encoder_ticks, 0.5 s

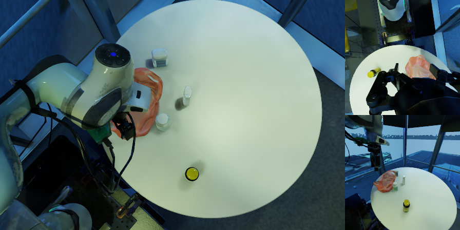R joints 0 -17 7 -138 3 104 17, 360 53 291, -26 -4 -96, 17 98 -8, 88. Camera 334 -189 1182, 18 15 -97, 65 -76 0
2053,1850,2129,473,2078,3230,2239,88

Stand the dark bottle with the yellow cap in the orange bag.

1985,1903,2055,458,2044,3309,2181,88
